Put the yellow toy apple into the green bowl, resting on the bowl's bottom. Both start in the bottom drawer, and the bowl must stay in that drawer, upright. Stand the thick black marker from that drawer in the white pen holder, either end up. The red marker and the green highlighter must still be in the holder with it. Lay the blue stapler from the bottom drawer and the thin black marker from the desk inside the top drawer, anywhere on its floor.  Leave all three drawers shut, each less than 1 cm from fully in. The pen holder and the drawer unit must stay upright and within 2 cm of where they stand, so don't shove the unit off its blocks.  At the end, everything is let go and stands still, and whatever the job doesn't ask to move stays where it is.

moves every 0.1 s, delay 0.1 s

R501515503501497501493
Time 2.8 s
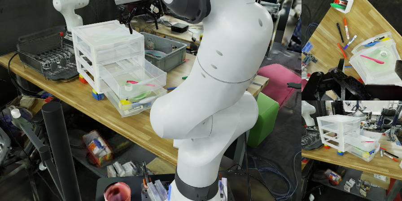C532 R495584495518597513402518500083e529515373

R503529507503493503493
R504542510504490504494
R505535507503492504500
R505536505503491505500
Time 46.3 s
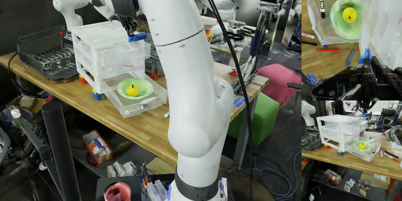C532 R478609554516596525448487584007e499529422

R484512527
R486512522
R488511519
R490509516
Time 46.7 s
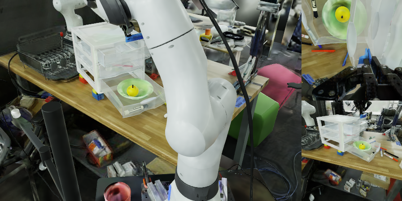C532 R475612560517595525448488584007e494534427

R491508515
R491508514
R490509513499498502493
R491508512499498502493
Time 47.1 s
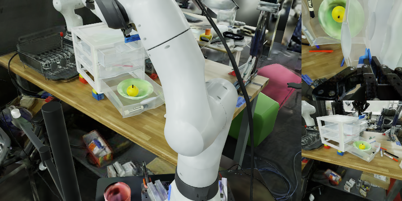C532 R473613562517595525448488584007e493537430

R492507510499498502493
R494505508
R494504507499498501493
R494504506498498501493
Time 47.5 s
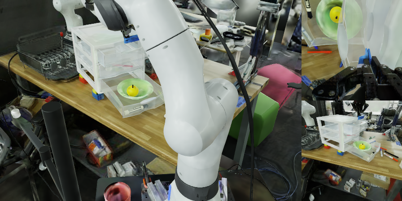C532 R473614563517595525448487585007e492538431

R494504506498498501493
R496503505
R498503504
R499501502
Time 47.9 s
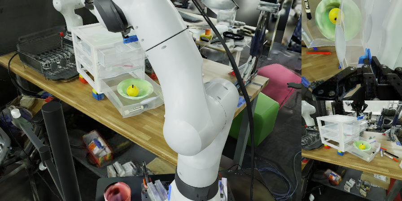C532 R472615565516596524447488584007e492540432

hold
hold
hold
hold
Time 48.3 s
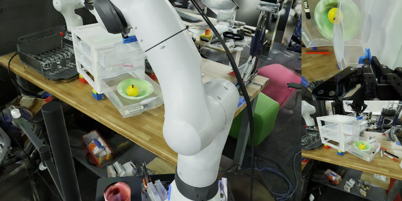C532 R471615565516596523447489584007e491541433

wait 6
R501510498
R502521497
R502530496
R501536498
R500534500
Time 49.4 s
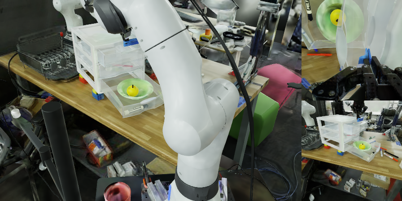C532 R472620564516596522447490584007e491541433

R500530501
R502520498503499501493
R505512494503499501493
R507506488503499501493
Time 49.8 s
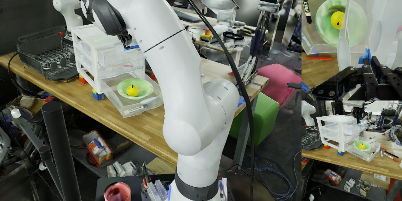C532 R473628563516596522447490584007e490541433

R509502482
R514498472
R520495464
R525494457
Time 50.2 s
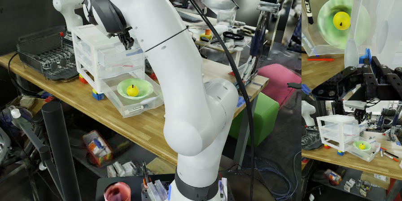C532 R475629560516596522447489584007e491539431

R527495452
R528497449
R527498448
R519500459
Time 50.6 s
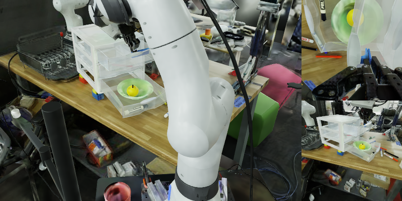C532 R483627549517596523446489584007e497530422

R510501470
R499501489
R492500504
R487499516
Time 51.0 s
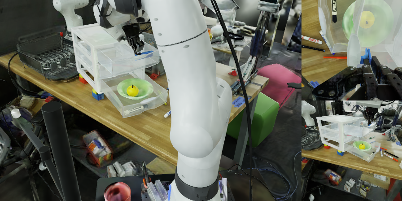C532 R486627544515596522446489584007e501526418

R483499523
R483502527
R486506528
R492512522e486517519
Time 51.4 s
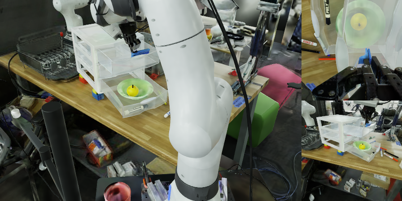C532 R481626547513596524447487583007e499528420

R496516516e489514516
R499517510
R500512508
R499509507
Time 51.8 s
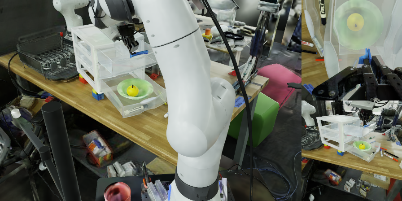C532 R480630550515596523446488584007e497531423

R498509508
R497510508
R497512508
R498511509
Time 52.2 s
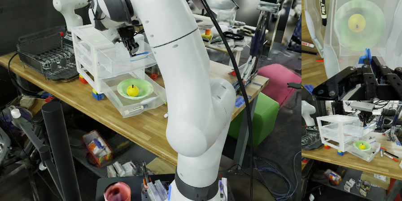C532 R480632550515596522446490584007e496532424

R498508509
R498506509
R498504508
R498503508
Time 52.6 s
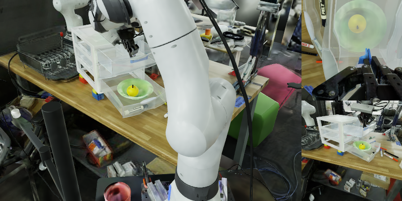C532 R480633550515596522446490584007e495532425

R498502508
R499503507
R499502505
R499501503
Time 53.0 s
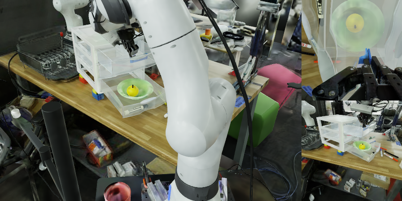C532 R480634552515596524446488583007e495533425

hold
hold
hold
hold
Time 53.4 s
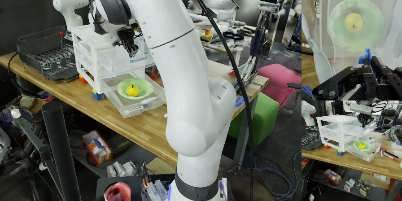C532 R479634552515596524446488583007e494533426

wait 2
R501500499500501500517
R501500499500501500517
R501500499500501500517
R500500499500501500509
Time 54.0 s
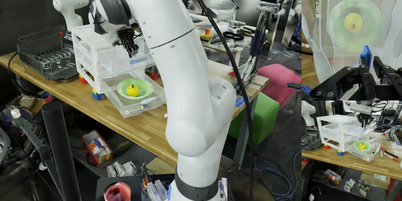C532 R479634552515596524446488583023e494533426

hold
hold
hold
hold
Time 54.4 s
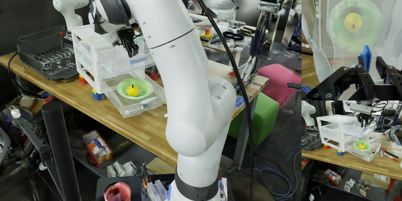C532 R479634552515596524447487584024e494533426

hold
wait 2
R502476498
R503452498
R508436494499498499506
